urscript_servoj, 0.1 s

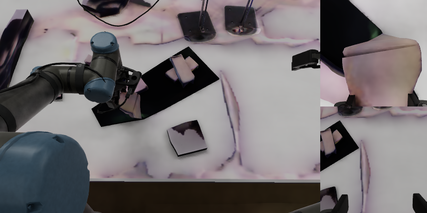R joints -74 -55 -111 -77 84 16, 378 -371 421, 48 1 -88, -2 -100 -2, 88. L joints -92 -99 -117 -54 91 106, 485 168 101, 0 0 -100, -95 30 0, 65. Camera 1 -1 862, 51 1 -86, 1 -100 -1
servoj([-1.2878, -0.9515, -1.9435, -1.3452, 1.4651, 0.2727]) # right
rq_move(0) # right
servoj([-1.5972, -1.7212, -2.0337, -0.9364, 1.5904, 1.8464]) # left
rq_move(66) # left

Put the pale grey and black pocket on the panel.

servoj([-1.5639, -1.7193, -2.0411, -0.9303, 1.5894, 1.8789]) # left
rq_move(183) # left
